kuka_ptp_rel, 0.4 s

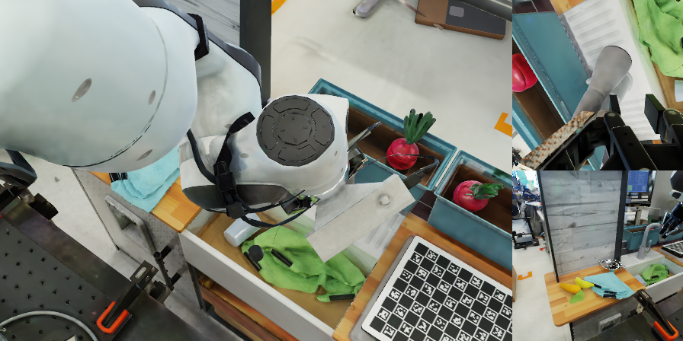R joints -39 41 18 -116 22 176 -118, 621 -244 173, 40 4 -91, -86 36 -36, 28. Camera 235 -401 876, 42 32 -85, 60 -80 0

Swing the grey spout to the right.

PTP_REL {A1 0.11, A2 0.03, A3 -0.09, A4 -0.05, A5 -0.05, A6 0.20, A7 0.14}
GRIP(28.3)
